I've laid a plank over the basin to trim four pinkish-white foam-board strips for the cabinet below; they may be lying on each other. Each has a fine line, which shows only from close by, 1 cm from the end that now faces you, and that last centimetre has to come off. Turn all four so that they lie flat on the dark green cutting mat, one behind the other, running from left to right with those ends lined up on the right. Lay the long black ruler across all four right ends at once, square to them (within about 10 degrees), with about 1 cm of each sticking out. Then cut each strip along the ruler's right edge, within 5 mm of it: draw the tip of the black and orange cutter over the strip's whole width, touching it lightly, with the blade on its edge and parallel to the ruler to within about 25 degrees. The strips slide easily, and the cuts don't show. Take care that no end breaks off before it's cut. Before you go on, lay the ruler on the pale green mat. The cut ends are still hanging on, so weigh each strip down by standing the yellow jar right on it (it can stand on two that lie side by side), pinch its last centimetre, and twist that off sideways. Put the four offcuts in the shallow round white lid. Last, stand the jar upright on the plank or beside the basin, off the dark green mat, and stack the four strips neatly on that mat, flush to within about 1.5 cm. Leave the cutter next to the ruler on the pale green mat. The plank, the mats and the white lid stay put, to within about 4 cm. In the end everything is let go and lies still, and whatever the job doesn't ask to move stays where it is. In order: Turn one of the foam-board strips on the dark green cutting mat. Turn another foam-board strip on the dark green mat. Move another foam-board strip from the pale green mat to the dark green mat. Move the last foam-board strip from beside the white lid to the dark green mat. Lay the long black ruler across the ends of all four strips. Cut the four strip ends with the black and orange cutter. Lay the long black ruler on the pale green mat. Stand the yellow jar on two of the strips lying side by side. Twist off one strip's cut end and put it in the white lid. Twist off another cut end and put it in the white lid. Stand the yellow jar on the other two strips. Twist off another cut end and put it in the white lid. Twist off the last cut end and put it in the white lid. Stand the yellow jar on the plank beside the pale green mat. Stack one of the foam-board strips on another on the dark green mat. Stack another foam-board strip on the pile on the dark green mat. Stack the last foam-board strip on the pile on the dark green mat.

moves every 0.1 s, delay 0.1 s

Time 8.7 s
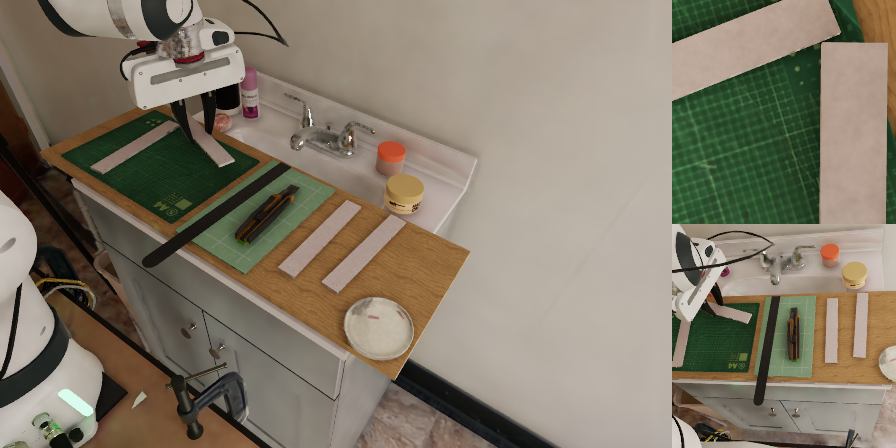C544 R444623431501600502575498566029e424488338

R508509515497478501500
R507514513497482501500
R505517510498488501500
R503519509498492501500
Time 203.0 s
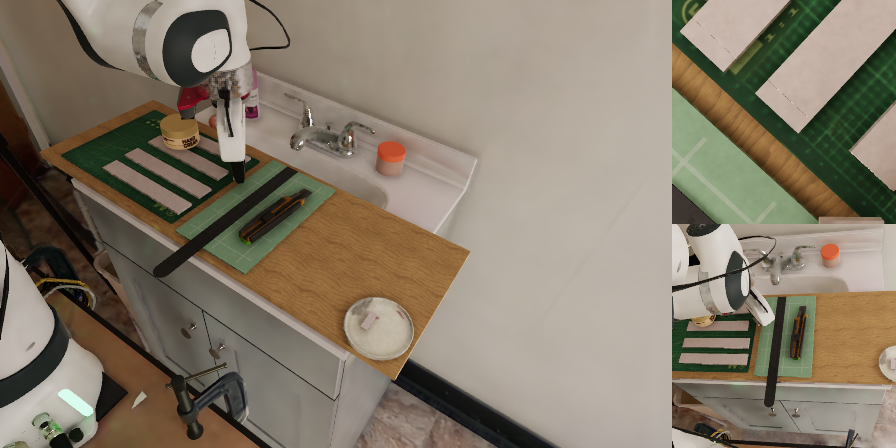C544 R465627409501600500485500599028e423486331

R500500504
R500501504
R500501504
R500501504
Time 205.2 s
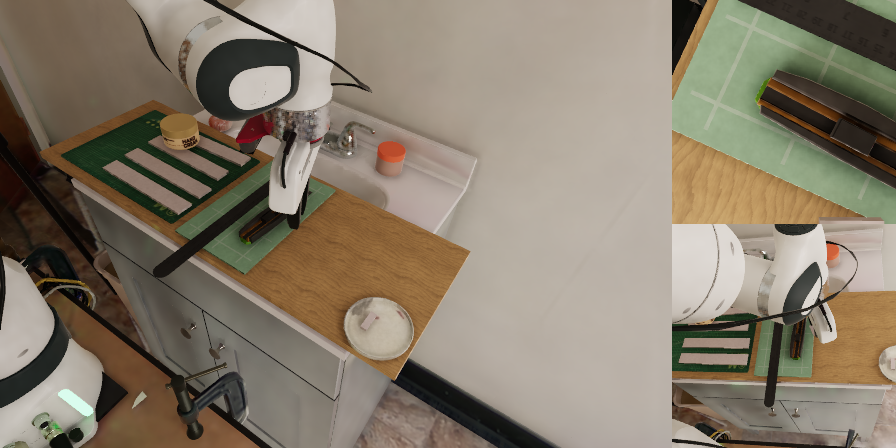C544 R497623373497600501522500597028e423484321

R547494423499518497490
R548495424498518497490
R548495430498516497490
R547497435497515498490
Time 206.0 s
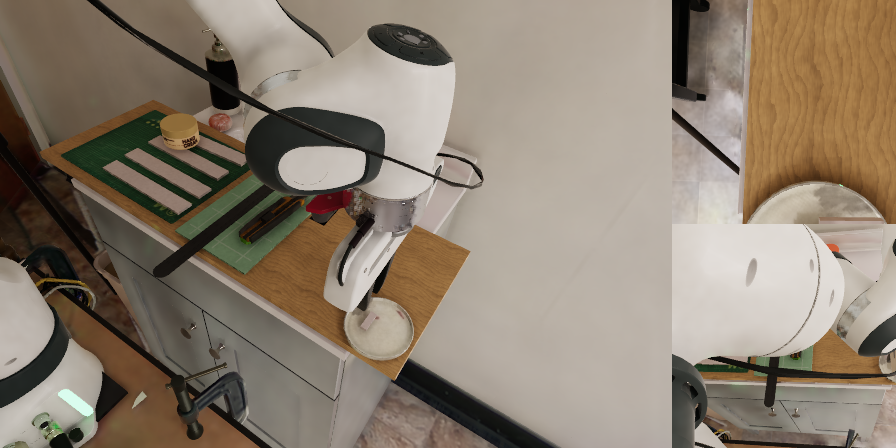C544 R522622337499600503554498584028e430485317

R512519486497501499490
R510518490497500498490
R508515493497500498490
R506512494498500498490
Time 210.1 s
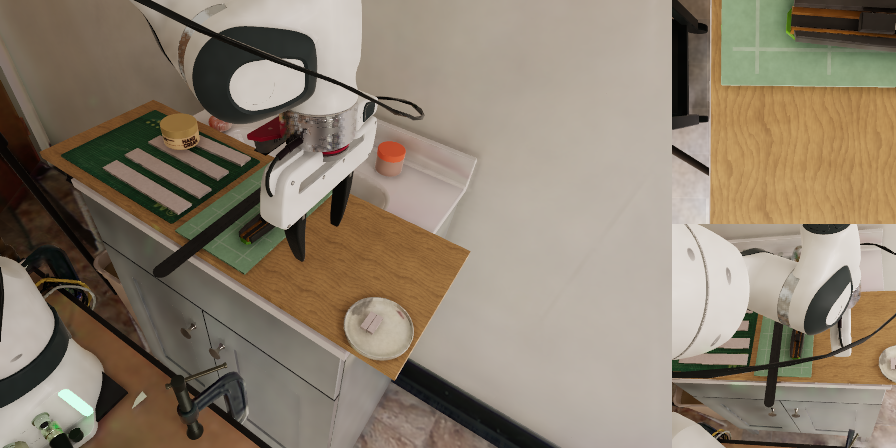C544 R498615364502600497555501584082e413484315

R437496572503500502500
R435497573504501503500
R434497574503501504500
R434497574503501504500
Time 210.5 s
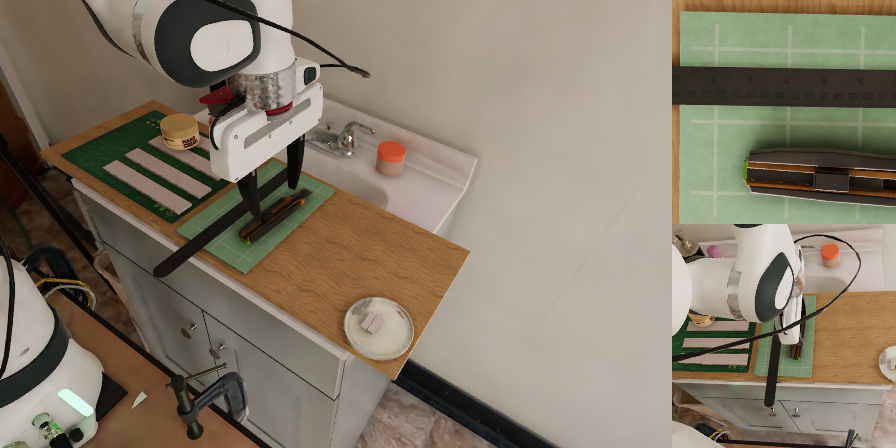C544 R480615384503600498555500584082e409484316

R436496576503501504500
R436496579503501505500
R435499581502500506500
R434503583501500508500
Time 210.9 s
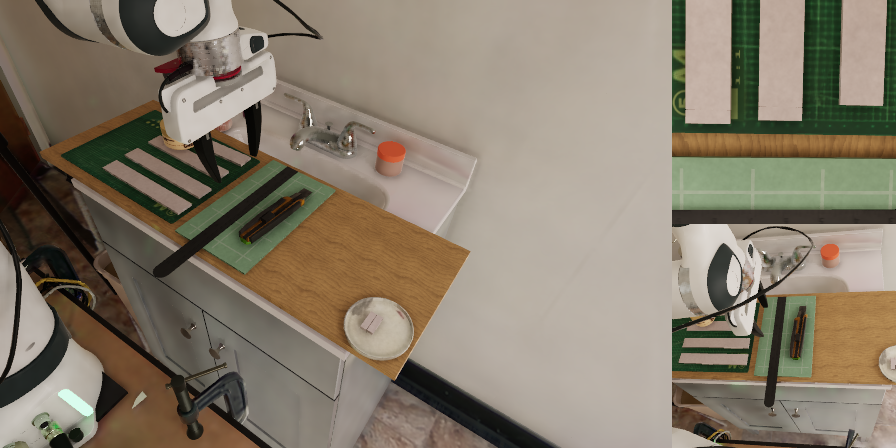C544 R463613403507600500555496584082e408484318

R434505583500500508500
R436507582499501508500
R447508571499500508500
R457508560498500507500
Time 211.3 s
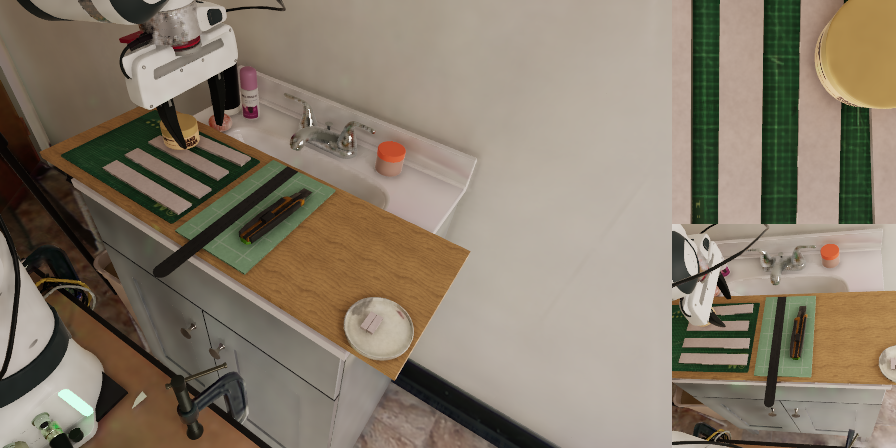C544 R444612423506600502555495583082e412485325

R470508544498500507500
R478507533498500506500
R484505525498500505500
R486504519498499505500
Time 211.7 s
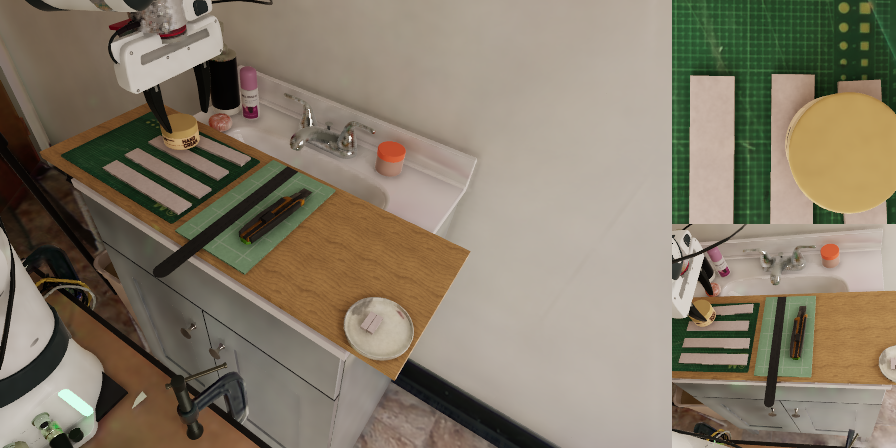C544 R438613432504600502555496583082e417485332

R488503515498499504500
R489503513498499504500
R490504512498500504500
R490504511498500504500
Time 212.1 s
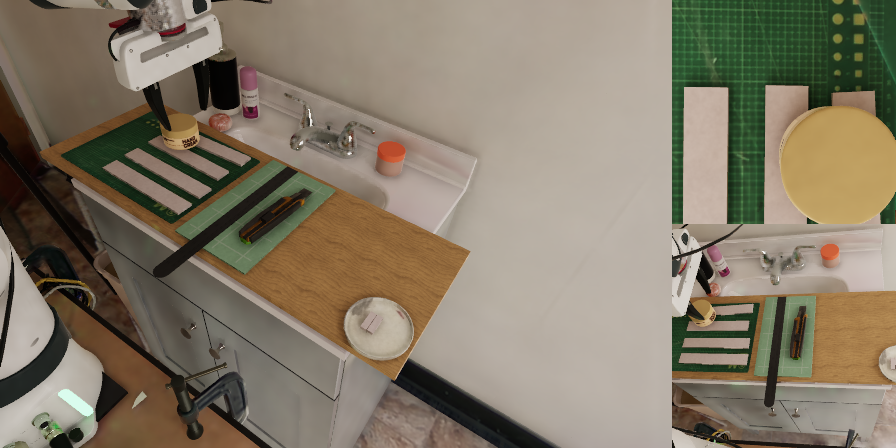C544 R438613433503600502555497583082e418486333

R490504511498499504500
R490504511498499504500
R491504510498499504500
R495504508499500503500
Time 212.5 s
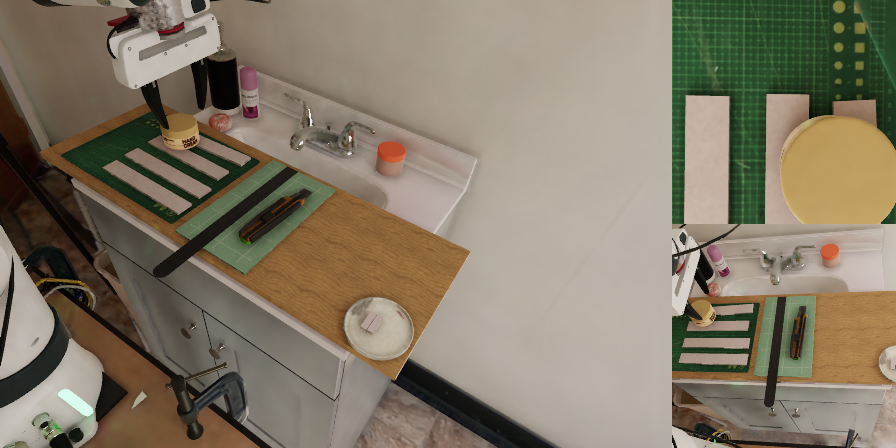C544 R436613434502600501555499584082e419486334

R498503504
R501502501
R501500499
R501498498
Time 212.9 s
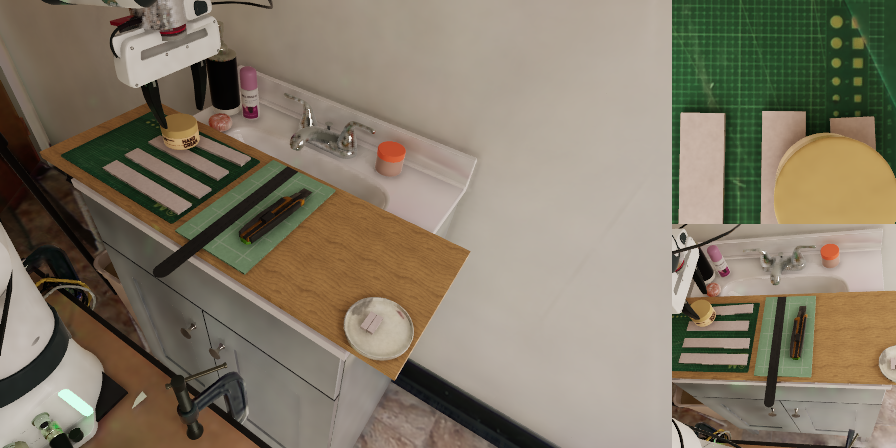C544 R435615436499600500555501583082e421487337

R500497498
R500497498
R501497498
R501497498
R501497498
R501497498
R501497498
R501497498
R501498497
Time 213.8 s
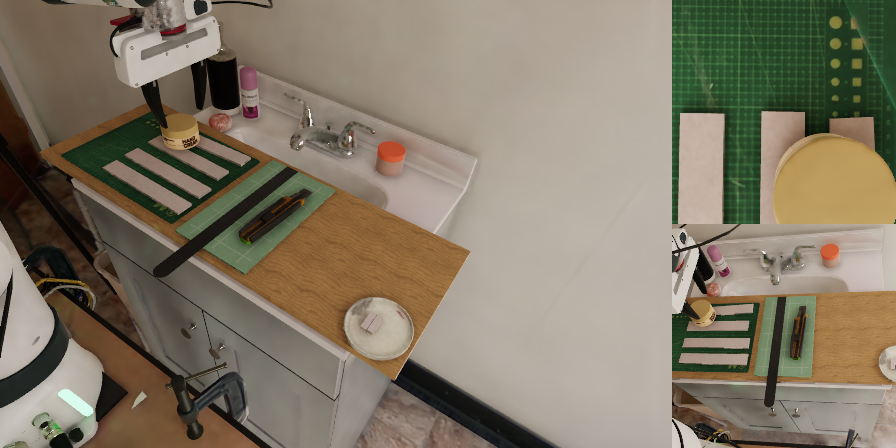C544 R435614436500600500555500583082e421487337

R500500497
R500501496
R500502496
R500502497
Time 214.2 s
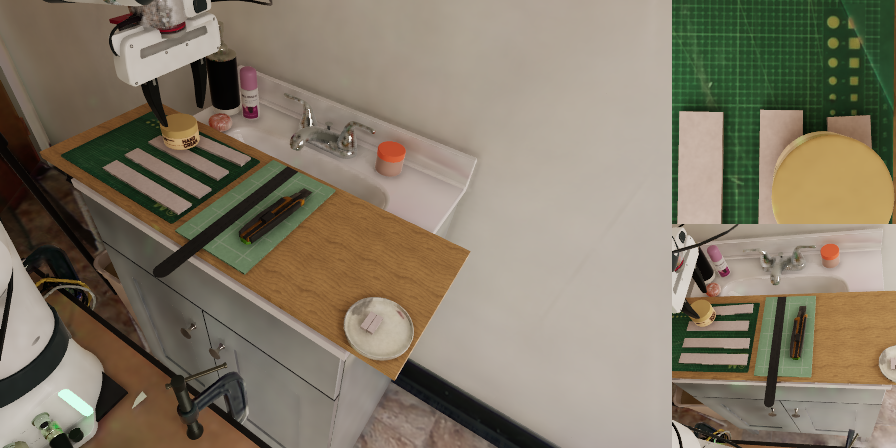C544 R435614436500600500555500583082e421487336

hold
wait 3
R495505504
R491510506
R488515507
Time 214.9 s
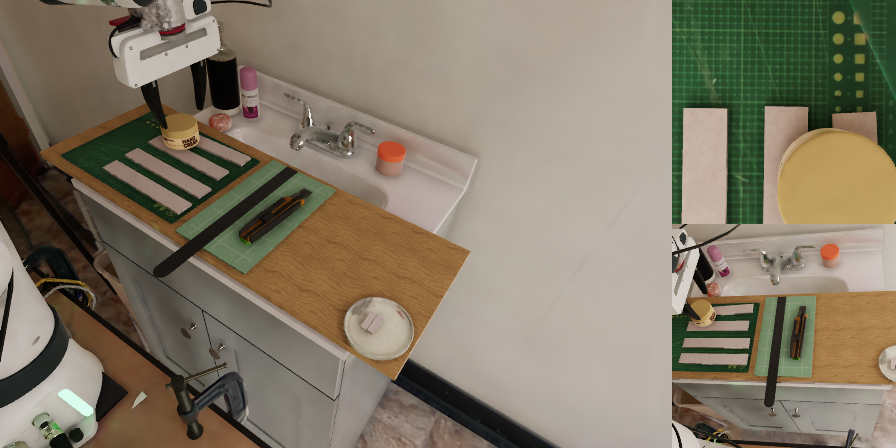C544 R435614435500600500555500583082e420487336

R487521509
R490523510
R492525510
R495523510
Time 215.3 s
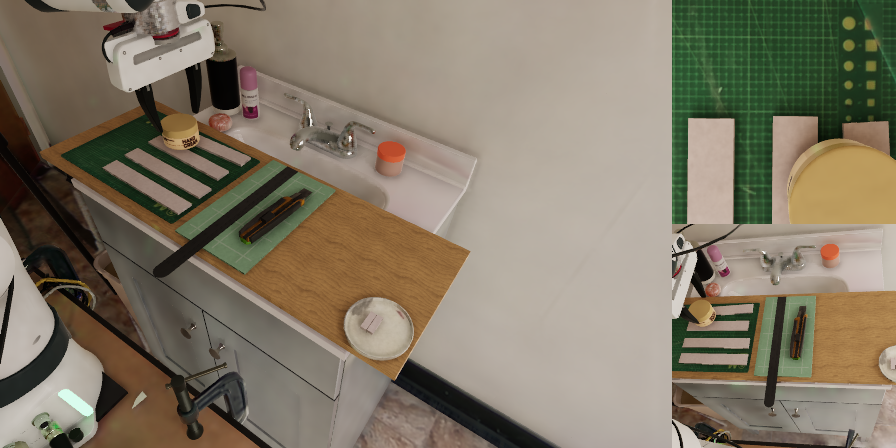C544 R433617435501600500555499583082e421487337

R496521510
R497518510
R498516510
R498514509
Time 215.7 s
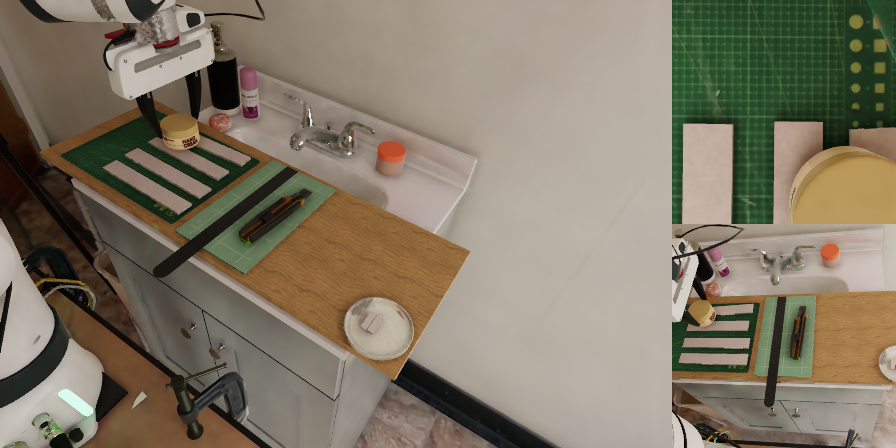C544 R432620435501600500555500583082e422488339

R498513509
R498512509
R498512509
R498512509
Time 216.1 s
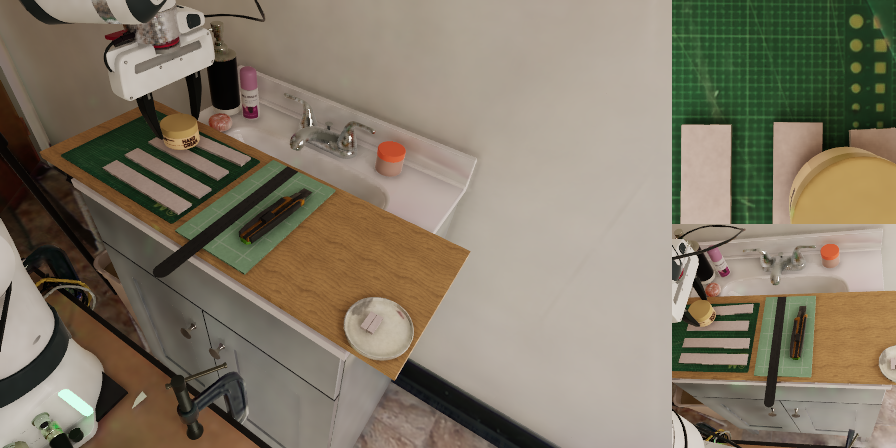C544 R432620435501600500555499583082e423488340

R497511508
R498509507
R499504506
R501499505
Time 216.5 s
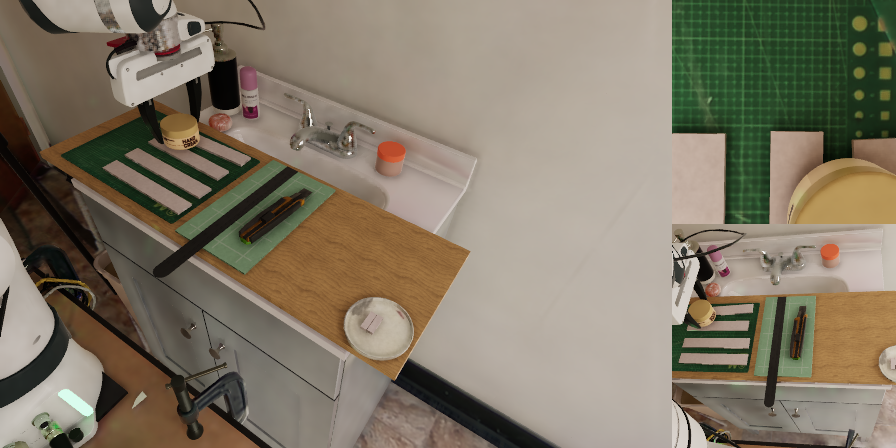C544 R431624436500600500555500583082e425489342

R501496503
R501496500
R501497498
R500498497
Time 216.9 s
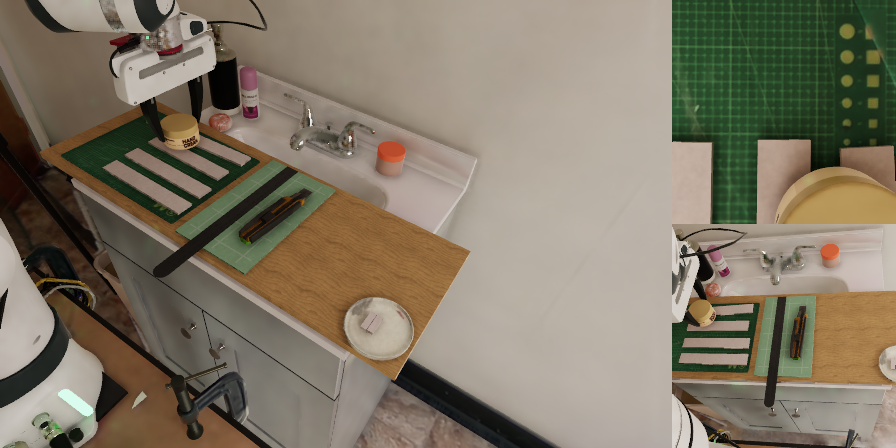C544 R431624438499600501555500583082e426489343

R500498496
R500498496
R500498496
R500498496
R500498497
R500497497
R500497498
R500497498
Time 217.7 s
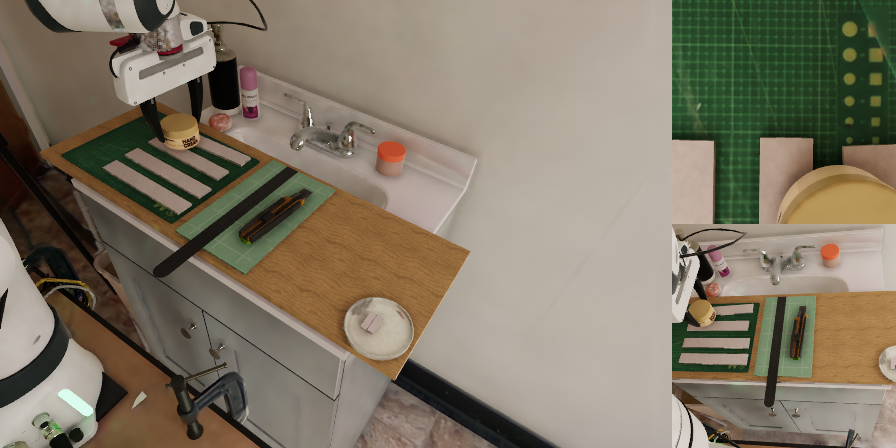C544 R431624438499600500555500583082e426489343

R500498498
R500498498
hold
hold
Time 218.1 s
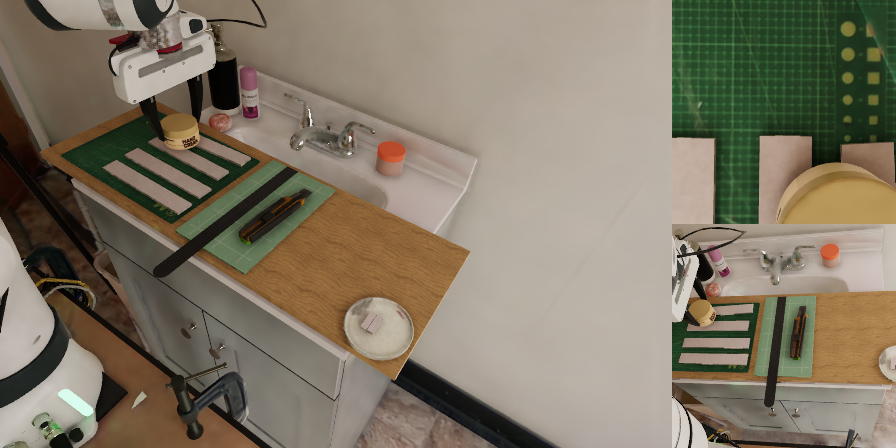C544 R432623438500600500555500583082e426489343

R499501498
hold
hold
hold
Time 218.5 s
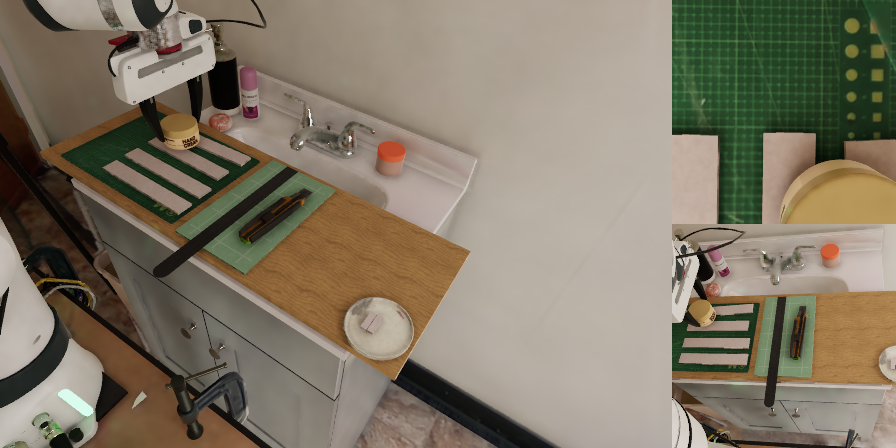C544 R432623437500600500555500584082e425489342

hold
hold
R499500501500500500474
R500500501500500500474
R500500501500500500486
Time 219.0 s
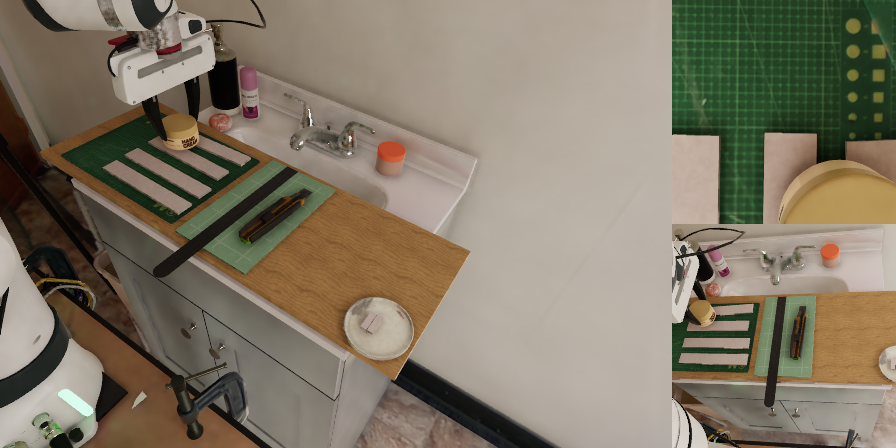C544 R432623437500600500555500584068e425489342

R500500501500500500488
R500500501500500500488
R500500501500500500488
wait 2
R500492501
R499484501
R489480485
R479478470
R470483453
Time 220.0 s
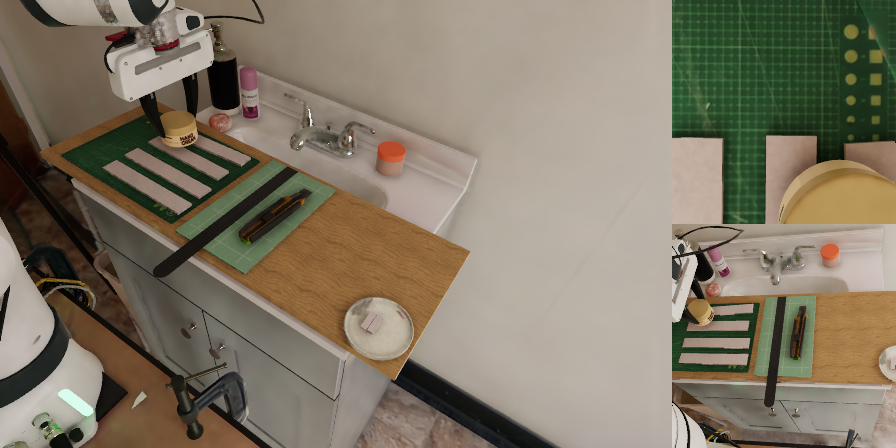C544 R429620436500600500556500583068e421488338

R466488442
R470491443
R476493450
R485497464
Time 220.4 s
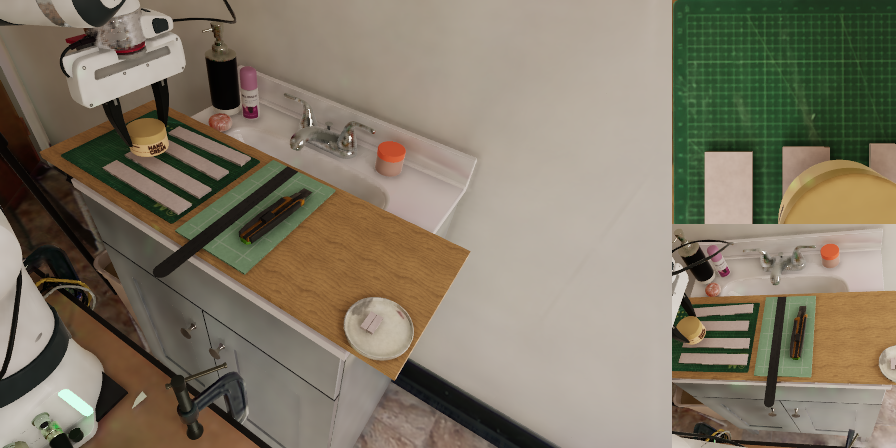C544 R419619420500600498556501583068e411485328

R490502476
R494506488502498501490
R496509496502498502490
R497509501502499503490
